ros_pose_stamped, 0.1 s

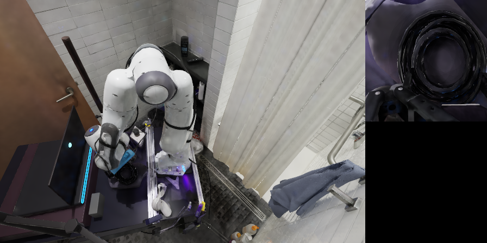R 324 33 51, -16 16 -97, 72 70 0, 88. Camera 53 470 986, -9 -62 -78, -99 15 0
pose: {position: {x: 0.3235, y: 0.0333, z: 0.0505}, orientation: {x: -0.388, y: -0.915, z: -0.043, w: 0.103}}
gripper: {position: 0.0878}

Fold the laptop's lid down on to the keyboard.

pose: {position: {x: 0.3224, y: 0.0333, z: 0.0534}, orientation: {x: -0.387, y: -0.915, z: -0.044, w: 0.103}}
gripper: {position: 0.0882}
